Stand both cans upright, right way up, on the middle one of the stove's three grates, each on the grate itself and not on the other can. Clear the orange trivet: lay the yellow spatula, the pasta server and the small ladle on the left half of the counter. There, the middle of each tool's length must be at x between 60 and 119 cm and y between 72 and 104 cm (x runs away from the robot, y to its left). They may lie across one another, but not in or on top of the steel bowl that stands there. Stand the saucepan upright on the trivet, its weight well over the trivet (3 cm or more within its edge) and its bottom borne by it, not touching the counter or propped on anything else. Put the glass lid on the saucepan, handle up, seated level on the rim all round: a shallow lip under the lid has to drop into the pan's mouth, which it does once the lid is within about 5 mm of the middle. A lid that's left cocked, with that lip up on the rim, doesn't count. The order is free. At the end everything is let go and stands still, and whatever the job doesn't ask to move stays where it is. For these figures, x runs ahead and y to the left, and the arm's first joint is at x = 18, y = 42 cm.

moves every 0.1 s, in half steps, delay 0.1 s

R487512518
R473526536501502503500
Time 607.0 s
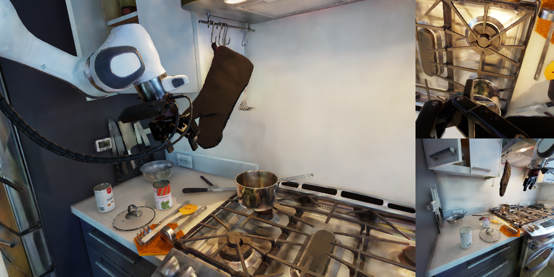C514 R480551417528595513416517552087e379466327

R451548572502506505500
R436566602503508508500
R425582628504510509500
R423588640504512511500
R428590649504512511500
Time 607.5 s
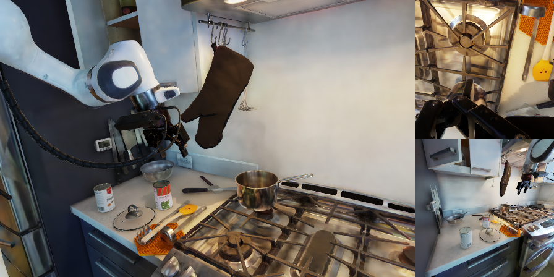C514 R469561432526596513418515555087e383465334

R436588656504512513500
R444584662504512513500
R448584666504514513500
R453584671503514513500
R456584673503514513500
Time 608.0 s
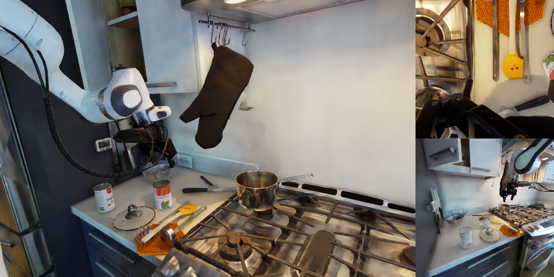C514 R455577458519597513420508560087e393467352

R462582674502512510500
R465582673502512510500
R470576662503510508500
R474570650501510507500
R481558627502510505500
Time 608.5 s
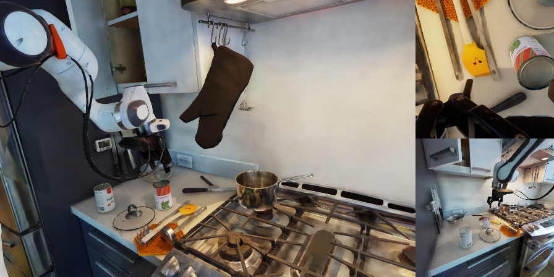C514 R445593487513598513424501565087e405475375

R484548608501508503500
R491532580499506502500
R496520561
R503508539
R506502523
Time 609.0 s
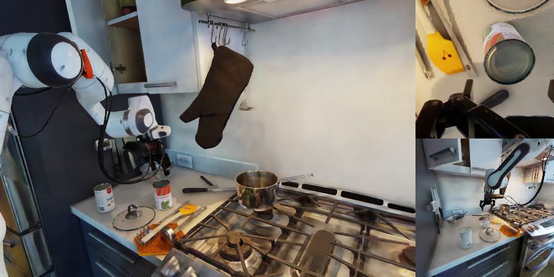C514 R442599498511598514425498567087e409482385

R507498513
R505496507
R504496506
R504496504
R504498506
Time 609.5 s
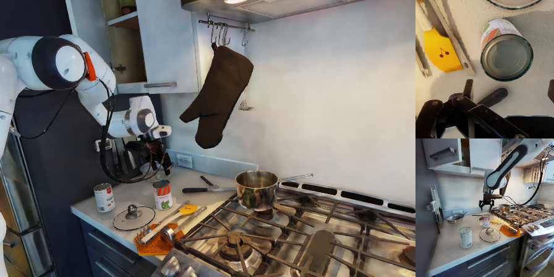C514 R443598499511598514426499567087e410484386

R502500505
hold
hold
hold
hold
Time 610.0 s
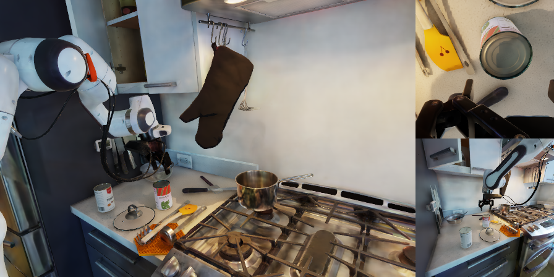C514 R443598500512598513426500567087e410484387

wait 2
R492518489
R484538483
R482564482
R485584486
R491588491
R497586496
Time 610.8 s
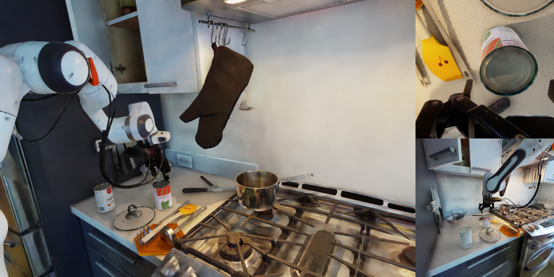C514 R441608498512599511426502567087e410487390

R498564499
R499546502
R498522504
R498508504
R498500504
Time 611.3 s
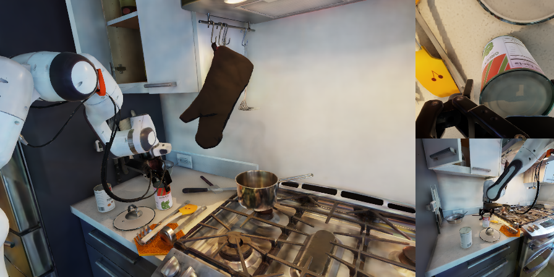C514 R441618497512599510426502567087e412490393

R498498504
R498498504
R498498504
hold
hold
R498502495
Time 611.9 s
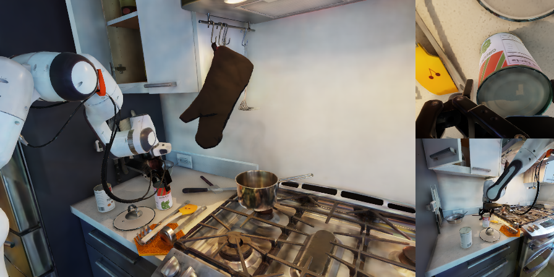C514 R441617499512598513426500567087e412490393

R498500495
R500498496
R499496497
R499494497
R499494497
R499494497
R499496497
R499496497
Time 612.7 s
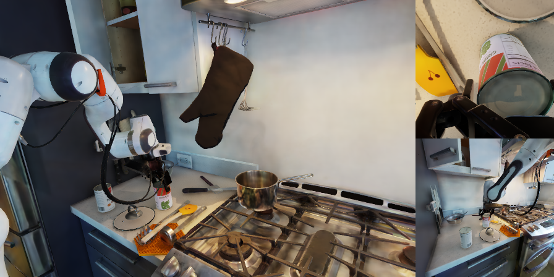C514 R441618498512598513426500567087e412490393

hold
hold
hold
hold
hold
R500500500500502500460
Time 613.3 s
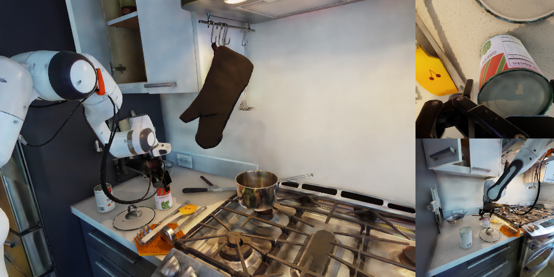C514 R441617498512598513426500567086e411490393

R500500500500502500460
R500500500500502500460
R500502500500500500460
R500502500500500500460
R500500500500500500460
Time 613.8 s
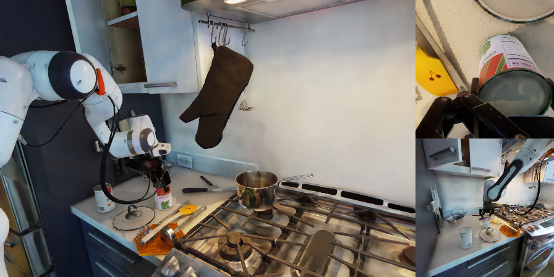C514 R440617498512598513427500568075e411489392

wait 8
R500478500
R500456500
R502414496
R504374496
R523360458499506502490
R540364420501510503490
R559402377500512504490
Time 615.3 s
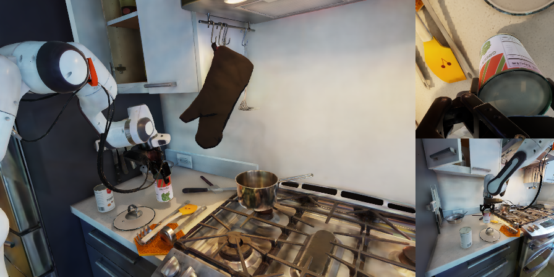C514 R444602495514598512429501571075e409483385

R573438349500514504490
R579466334500516504490
R580478336503516504490
R581480346505516503490
R584478354507516504490
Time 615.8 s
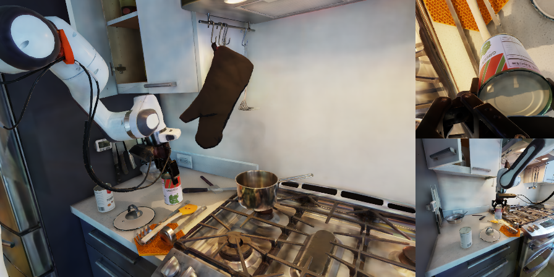C514 R460597466515599508439503579075e407473370

R592476365508516502490
R600474371508514502490
R607474379507514499490
R614474385507514499490
R619474392507516499490
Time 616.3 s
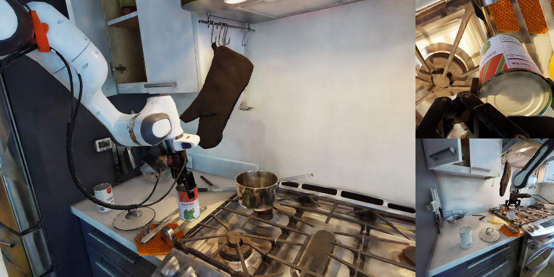C514 R482597436515599505452503588075e407469359

R623476396507516499490
R630476402507516499490
R636478407508514497490
R642478412508514497490
R649482416508514497490
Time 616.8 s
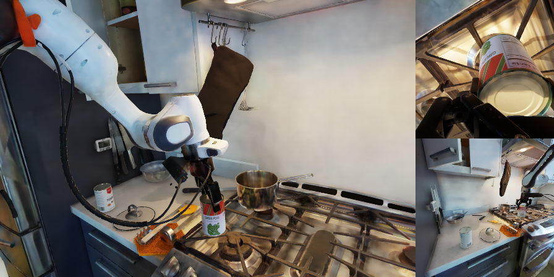C514 R501595415516599504463502593075e410469356

R657486420505514498490
R661492420504514500490
R664494419504516500490
R664496419504516502490
R664496419504514502490
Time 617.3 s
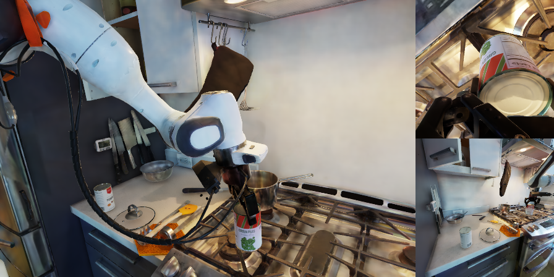C514 R526594394518598503476501597075e419473355

R664494419504514502490
R654500425504512502490
R645508434504510500490
R616526455504506500490
R593540475504504500490
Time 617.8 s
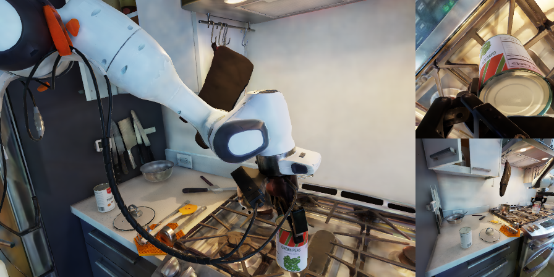C514 R548595377518598501488502599075e431479356

R564552496
R547558510
R539548515504494500490
R537536516505494498490
R537516516506494496490
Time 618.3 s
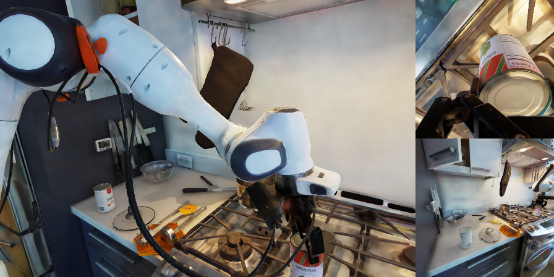C514 R552606374516599499490503599075e439485358

R534504517507494495490
R530504515506494496490
R528504516506494496490
R528504516506494496490
R528504516506494496490
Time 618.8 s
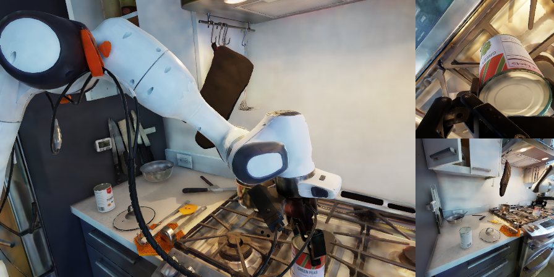C514 R553606374517599500489502599075e440486358

R525504513505496498490
R519502507
R513502502
R504502500
hold
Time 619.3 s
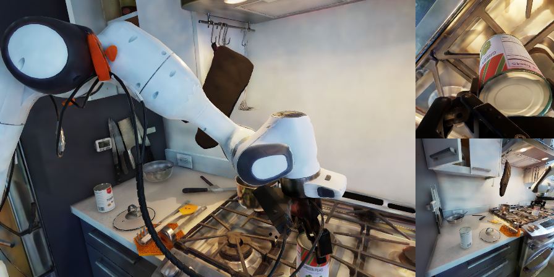C514 R557606376518598502487500599075e442488358

R494502499
R491502500
R491502500
R491502500
R491502500
R491502500
R491502500
R491502500
R491502500
R491502500
R491502500499500502514
R491502500499500502512
R492502498499500502512
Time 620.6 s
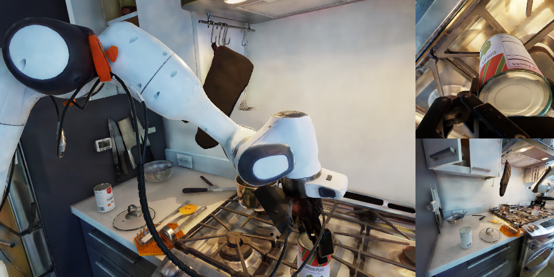C514 R557607376517598502487500599081e442488358

R498498499500500500507
R504494497
R505492498
R505492498
R505494498
R505494498
R504496497
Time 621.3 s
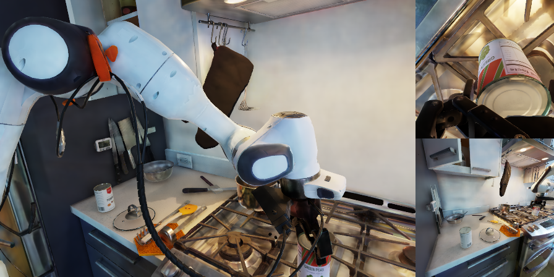C514 R556606376517599502487500599087e442487358

R504498497
R504500497
R502502496
R503480499
R503458499
R496416503
R491384504
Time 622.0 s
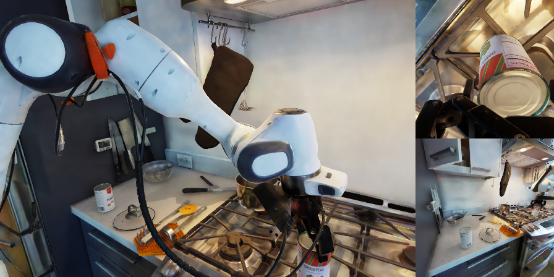C514 R557602376518598503488499599087e439485358

R449382530499496502500
R411394552497490501500
R373438575497488501500
R343476585495486502500
R331502588495486502500
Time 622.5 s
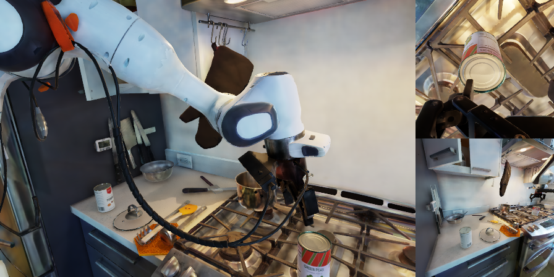C514 R545585387518598506481498598087e427477355

R334510587496486498500
R336512586497486496500
R340508583497486496500
R343506582498486495500
R344504583498486495500
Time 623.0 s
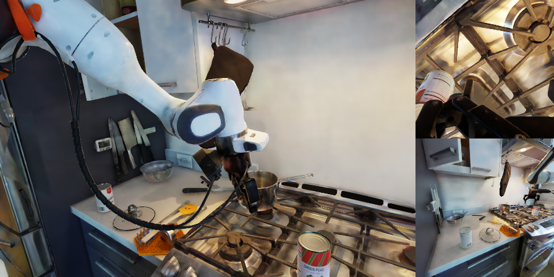C514 R513588407517598507470498596087e411469353

R346504584500486496500
R348504585500486496500
R352504585501486494500
R354504586499486493500
R354504586499486493500
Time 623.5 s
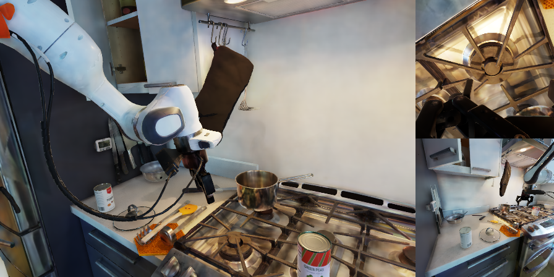C514 R488589424517598509462498592087e401466350

R356504587499486493500
R358504588501486494500
R360506589501486494500
R361506589501486494500
R363506590501486494500
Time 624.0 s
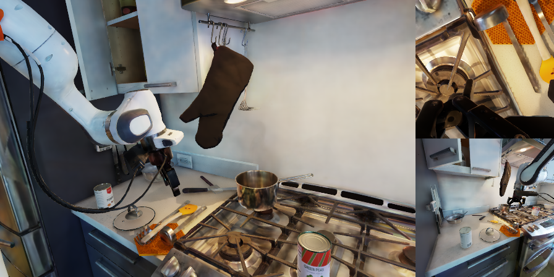C514 R459591441517598511452498588087e394466350

R362508592501488494500
R364508593501488494500
R364510597500486496500
R365512605500486496500
R367516610501486498500
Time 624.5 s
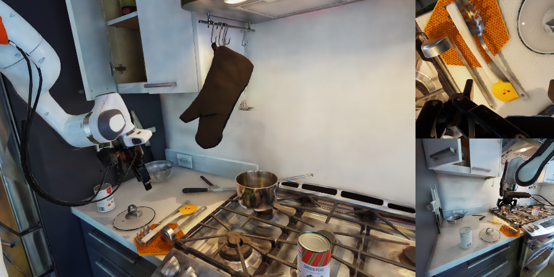C514 R429591459519597515443498582087e391466354

R365518614499486497500
R365522614499486497500
R364522615496488498500
R363522617496488498500
R362522619496488498500
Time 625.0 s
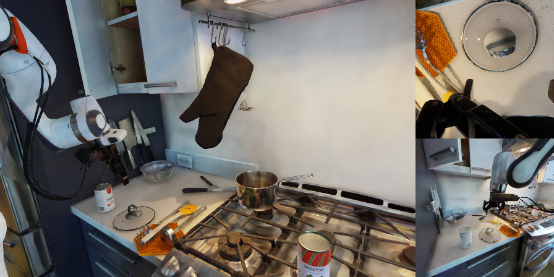C514 R405593474518597518435498576087e391469363

R368522617496488498500
R370522616497488496500
R385522606497490496500
R397522598497492496500
R420520583497494496500
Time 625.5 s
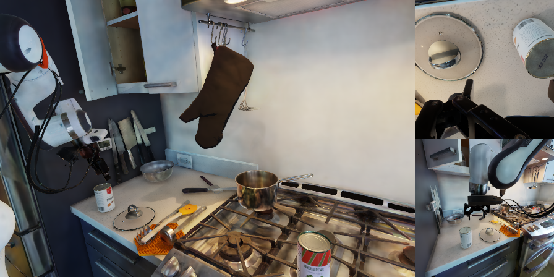C514 R378595492517597520427498569087e392475377

R436518573
R458514557
R471512544
R487510531
R495508524
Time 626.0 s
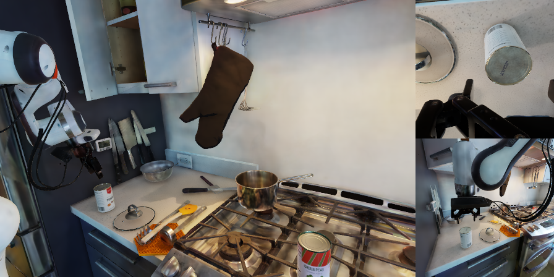C514 R371596498516597519426499567087e391479384

R500508518
R501506516
R500506513
R500506513
R498506513
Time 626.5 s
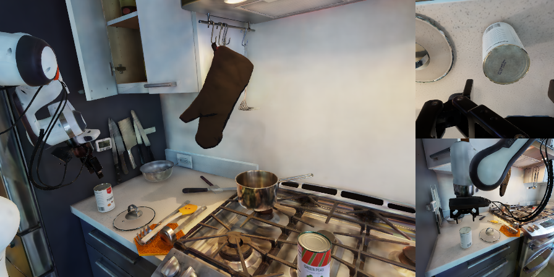C514 R371596499517597519427500568087e392480386

R497506510
R497504505
hold
hold
hold
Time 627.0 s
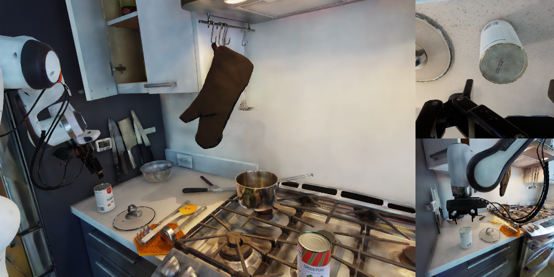C514 R371597501518597519427500569087e392481387

hold
hold
hold
hold
hold
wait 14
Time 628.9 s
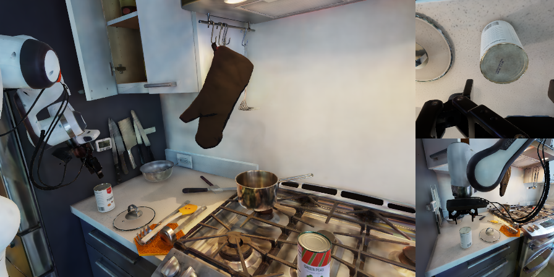C514 R371597500518597519427501568087e392481387

hold
R504516504502498501500
R507534508
R509554509
R508572515
R503586517
R497592519
R492586521
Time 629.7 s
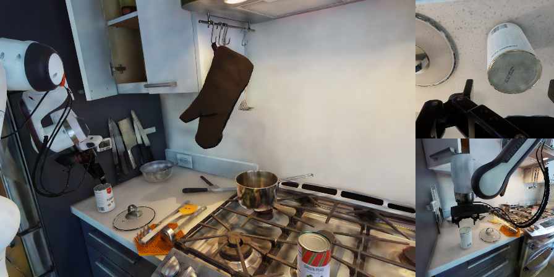C514 R374608499519597518427502568087e393483390

R490576520
R487558521
R491548518
R492548516
R493548514
